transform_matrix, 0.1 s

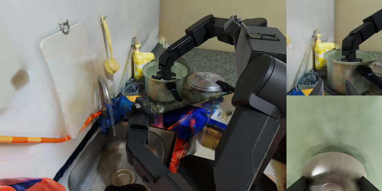R 342 -321 41, -9 5 -100, 82 -56 -10, 55. L 359 81 219, 19 -95 25, -98 -19 1, 24. Camera 173 662 656, 25 -78 -57, -95 -31 0
right matrix: 0.563 0.822 -0.088 0.342 0.826 -0.561 0.048 -0.321 -0.010 -0.099 -0.995 0.041; gripper: 0.055
left matrix: -0.043 -0.982 0.186 0.359 0.250 -0.191 -0.949 0.081 0.967 0.005 0.254 0.219; gripper: 0.024

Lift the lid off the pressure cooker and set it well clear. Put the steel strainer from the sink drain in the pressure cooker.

right matrix: 0.562 0.821 -0.100 0.341 0.827 -0.561 0.040 -0.321 -0.023 -0.105 -0.994 0.030; gripper: 0.052
left matrix: -0.043 -0.982 0.186 0.359 0.251 -0.191 -0.949 0.081 0.967 0.005 0.254 0.219; gripper: 0.025
